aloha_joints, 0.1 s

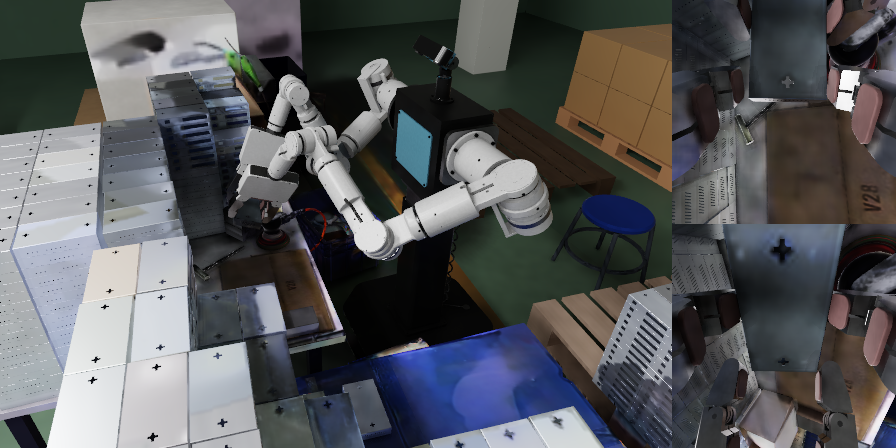R joints 155 -115 -86 -91 156 -129 -86, 570 -262 282, 41 5 -91, -91 15 -40, 87. L joints -149 -107 151 -79 -42 79 25, 576 -183 299, 24 -56 -79, -92 12 -36, 102. Camera 779 1245 1228, -28 -78 -56, -94 34 0
[-2.598, -1.869, 2.636, -1.377, -0.741, 1.384, 0.440, 1.00, 2.699, -2.002, -1.502, -1.580, 2.715, -2.256, -1.501, 0.86]

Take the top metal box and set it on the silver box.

[-2.591, -1.887, 2.624, -1.353, -0.734, 1.380, 0.459, 0.99, 2.702, -2.002, -1.496, -1.579, 2.717, -2.257, -1.500, 0.74]
